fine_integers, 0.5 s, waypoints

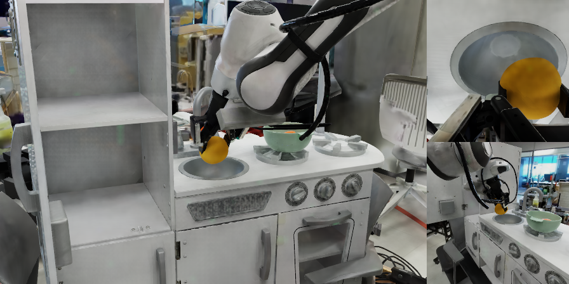R 757 17 61, 46 -9 -88, 22 98 1, 53. Camera -6 618 376, 75 -59 -30, -62 -79 0
75741,1723,6094,2920,26415,-547,5332

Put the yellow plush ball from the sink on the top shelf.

65738,14286,16733,2038,23061,-752,1379
